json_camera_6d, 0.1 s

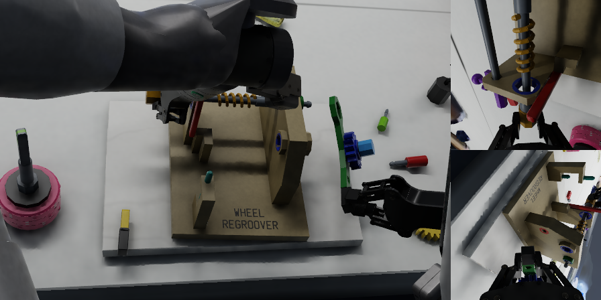R 170 69 809, -82 -4 57, -38 -70 -60, 18. L -83 -72 804, -38 6 92, -3 100 -8, 24. Camera 750, 19 -56 -81
{"right": {"position": [0.170, 0.069, 0.809], "rotation": [-0.426, 0.710, -0.560, -0.381, -0.702, -0.601], "gripper": 0.018}, "left": {"position": [-0.083, -0.072, 0.804], "rotation": [0.926, 0.056, 0.374, -0.028, 0.996, -0.081], "gripper": 0.024}}

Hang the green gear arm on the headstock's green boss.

{"right": {"position": [0.185, 0.076, 0.817], "rotation": [-0.372, 0.706, -0.602, -0.167, -0.689, -0.705], "gripper": 0.000}, "left": {"position": [-0.081, -0.072, 0.804], "rotation": [0.926, 0.056, 0.374, -0.028, 0.996, -0.081], "gripper": 0.000}}
